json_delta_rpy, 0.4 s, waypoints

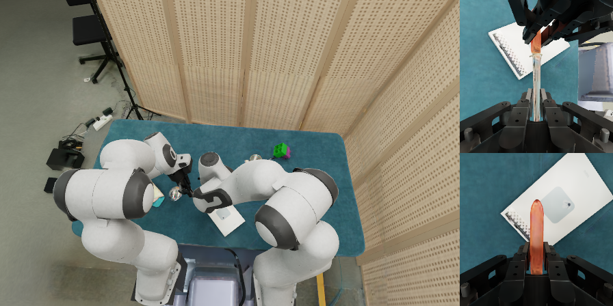R 304 57 113, 0 0 -100, -100 -4 0, 17. L 302 157 130, -33 -45 -83, -90 -10 41, 9. Camera -178 -43 1234, 54 3 -84, 9 -100 2

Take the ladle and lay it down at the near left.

{"right": {"position": {"x": -0.3, "y": -0.2, "z": 3.0}, "rotation": {"roll": -0.1, "pitch": 0.0, "yaw": 0.1}, "grip": 0.80}, "left": {"position": {"x": 0.4, "y": -1.0, "z": 0.5}, "rotation": {"roll": 0.3, "pitch": 0.1, "yaw": -0.2}, "grip": 0.00}}
